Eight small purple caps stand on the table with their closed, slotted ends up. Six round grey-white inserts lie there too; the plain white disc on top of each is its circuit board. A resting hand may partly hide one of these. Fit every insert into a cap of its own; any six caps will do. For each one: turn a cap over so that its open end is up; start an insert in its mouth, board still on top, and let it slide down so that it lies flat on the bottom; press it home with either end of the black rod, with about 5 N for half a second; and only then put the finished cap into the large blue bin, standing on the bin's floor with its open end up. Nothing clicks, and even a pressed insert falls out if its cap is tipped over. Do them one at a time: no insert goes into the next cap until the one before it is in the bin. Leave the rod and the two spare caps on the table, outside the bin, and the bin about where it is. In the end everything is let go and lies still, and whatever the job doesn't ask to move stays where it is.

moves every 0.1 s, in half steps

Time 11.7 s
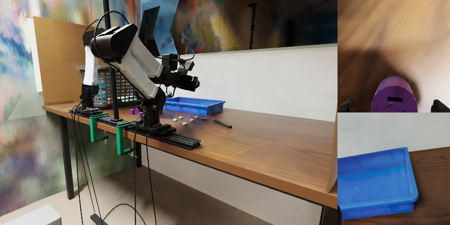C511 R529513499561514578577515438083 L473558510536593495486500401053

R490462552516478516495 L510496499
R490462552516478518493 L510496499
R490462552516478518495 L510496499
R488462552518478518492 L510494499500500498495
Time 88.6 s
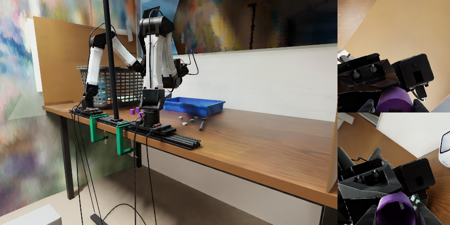C511 R499505540481492598554582517027 L497505537577512438544419539026

R498498498500500500490
R498498498500500500490
R498498498500500500495
R498498498500500500495 L500502502500500500518
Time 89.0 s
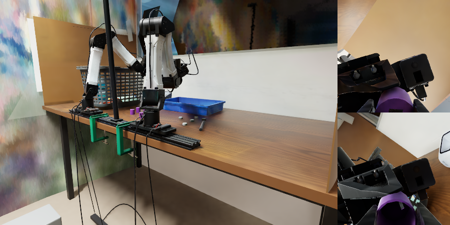C511 R499505540481492598554582517027 L497505537577512438544419539026

R498498498500500500495 L500502502500500500518
R500496498502500500505 L500502502500500500511
R500496498
R508496483494500497500 L490504515504500501500
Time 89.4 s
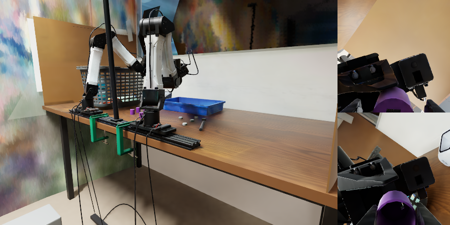C511 R499506540481493598554583516027 L497505537577512438545420540044

R518498468487502492500 L481508529510502501500
R521502445480502484500 L470510532526508497500
R523516429475502479500 L463508525541516491500
R509540424471500477500 L461508511556524481500
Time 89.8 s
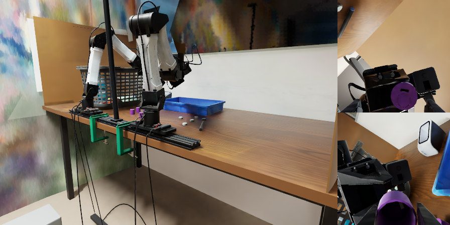C511 R503508533485510598557582501027 L491510541573525437557426537044

R499554430470498473500 L462510505567528471500
R492566438466498472500 L466522500569528473500
R491572445466498470500 L466532500570526477500
R492574451466500468500 L468536498568524481500
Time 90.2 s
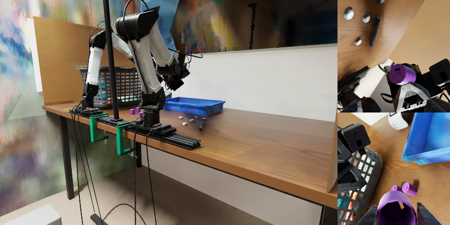C511 R501518523485532593565574485027 L484514541567539436555417508044

R494580454462504468500 L465534496565524486500
R497586456460506469500 L463534491564522492500
R495586460458506467500 L460542483560522497500
R500590464456508467500 L455552477557522503500
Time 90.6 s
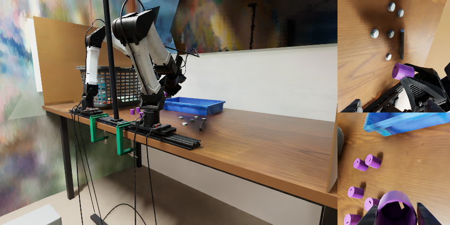C511 R498531515492555583574559468027 L479516542564554446549417475044

R504592465456510469500 L450562468552522510500
R510590468456512469500 L450564468552522512500
R510592468452512472500 L448564470552520512500
R513582472450512472500 L452560474552520512500
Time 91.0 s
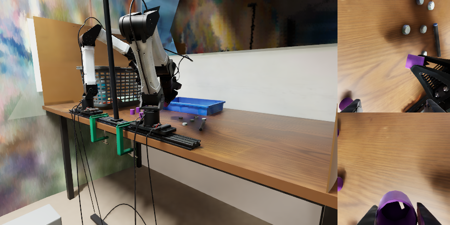C511 R496545510501574567581539456027 L473523538557569456548429449044

R518564480454512471500 L455558477552520512500
R521540493462512470500 L460554483552520512500
R522528499464512472500 L462552487552518512500
R522526499465514474500 L467548490552518512500
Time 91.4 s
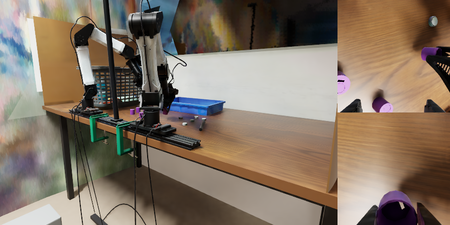C511 R496552507511587549584518449027 L468526536553579469543444429044

R522522501467514476500 L467546492552516514500
R521518503477514481500 L469544496552516514500
R517516504484512486500 L472542500552516514500
R514516500491512491500 L472540501552514512500
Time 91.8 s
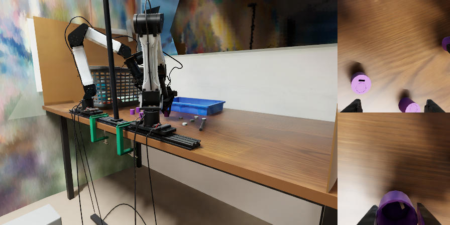C511 R498556507522592533584500445027 L466529535548587489536469412044

R510518501495510495500 L472538501552514512500
R508518501500508498500 L470538502550512512500
R506518501500506500500 L472536503550512514500
R506518497498506500500 L475534507536508512500
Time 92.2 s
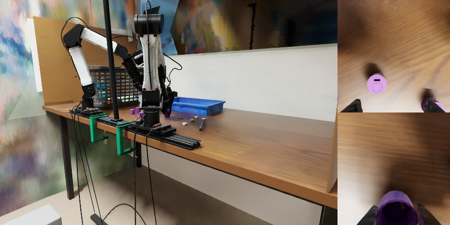C511 R499557508524591533583499444027 L464531534546589504529489405044

R505518491496506500500 L479530509523504509500
R505516491498506500500 L483526508513500508500
R505514493498506500500 L486526500507500507500
R505514491498506500500 L485526496505500507500
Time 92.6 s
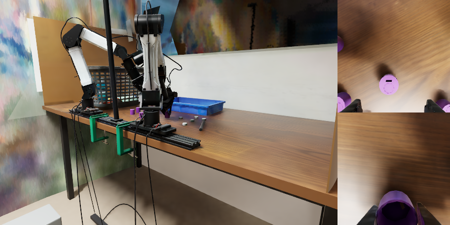C511 R499557508524591533583499444027 L463531536545588512528498404044

R505514489496506500500 L487526494503502506500
R503514490496506500500 L489520495
R503512490 L494512499
R503508492 L498506498
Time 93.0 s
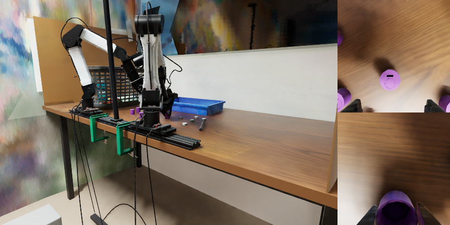C511 R499559507524592532582498443027 L461534535543589513528500404044

R501502496 L498504498
R501502496
R501502496
R501502496
R501502496
R501502496
R500502496
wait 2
R501502496
